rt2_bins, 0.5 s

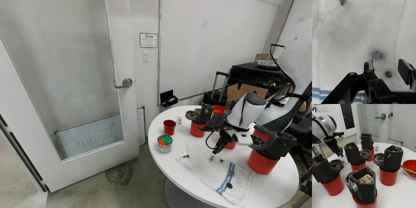R 527 165 90, 24 -1 -97, 23 -97 7, 40. Camera 333 716 607, 71 -53 -46, -59 -81 2

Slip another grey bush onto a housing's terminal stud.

0 129 130 114 135 135 126 134
